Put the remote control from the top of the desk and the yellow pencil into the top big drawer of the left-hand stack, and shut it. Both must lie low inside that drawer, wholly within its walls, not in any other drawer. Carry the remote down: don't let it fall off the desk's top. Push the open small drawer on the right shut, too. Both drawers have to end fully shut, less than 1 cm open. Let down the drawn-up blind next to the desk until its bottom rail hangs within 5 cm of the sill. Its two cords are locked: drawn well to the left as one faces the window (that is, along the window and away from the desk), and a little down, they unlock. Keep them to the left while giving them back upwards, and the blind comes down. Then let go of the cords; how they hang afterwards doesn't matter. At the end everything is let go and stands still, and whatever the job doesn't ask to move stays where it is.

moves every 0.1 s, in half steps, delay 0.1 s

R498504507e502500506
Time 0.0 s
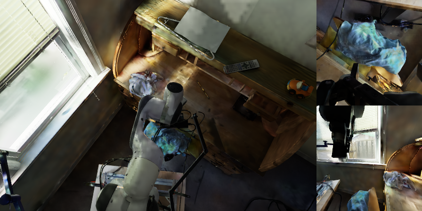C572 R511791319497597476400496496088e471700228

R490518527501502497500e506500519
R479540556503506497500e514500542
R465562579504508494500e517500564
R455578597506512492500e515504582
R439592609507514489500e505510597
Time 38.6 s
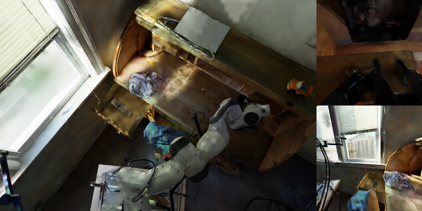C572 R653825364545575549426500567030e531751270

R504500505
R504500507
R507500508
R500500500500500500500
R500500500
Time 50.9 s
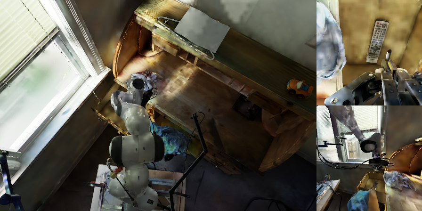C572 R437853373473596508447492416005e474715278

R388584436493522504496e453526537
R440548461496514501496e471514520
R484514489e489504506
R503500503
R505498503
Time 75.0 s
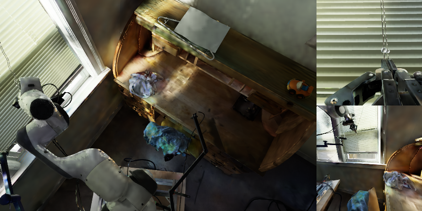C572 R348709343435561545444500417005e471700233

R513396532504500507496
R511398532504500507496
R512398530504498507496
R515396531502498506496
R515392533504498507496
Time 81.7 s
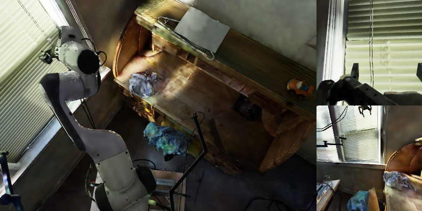C572 R388684379435553555435500424088e468700241

done
